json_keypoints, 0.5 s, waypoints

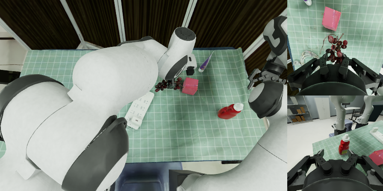R 447 -541 176, -77 36 -53, 43 91 -1, 85. L 504 -106 145, 0 0 -100, -99 -11 0, 50. Camera 124 24 852, 38 -1 -92, 4 -100 2
{"right": {"points": [539.2, -584.1, 239.7, 424.6, -588.9, 176.4, 469.3, -493.9, 175.5]}, "left": {"points": [504.4, -106.0, 265.1, 469.0, -110.0, 145.2, 539.1, -102.5, 145.0]}}

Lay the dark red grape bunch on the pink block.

{"right": {"points": [539.3, -584.0, 239.6, 424.7, -588.6, 176.3, 469.3, -493.9, 175.4]}, "left": {"points": [515.0, -138.8, 266.3, 498.8, -141.3, 146.3, 530.5, -136.6, 146.2]}}
